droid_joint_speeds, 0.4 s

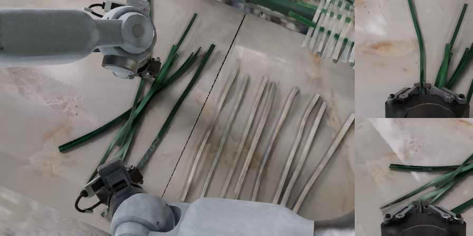R joints -6 76 -82 106 91 -21 50, 281 166 12, 33 44 -84, 80 -60 0, 5. L joints -9 -51 73 -85 -143 19 -59, 504 186 10, 17 3 -98, 20 -98 0, 7. Camera 173 -28 956, 27 11 -96, 37 -93 0

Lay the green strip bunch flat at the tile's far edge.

[0.00, 0.00, 0.00, 0.00, 0.00, 0.00, 0.00, 0.95, -0.04, 0.03, -0.01, -0.05, -0.03, 0.01, -0.04, 1.00]
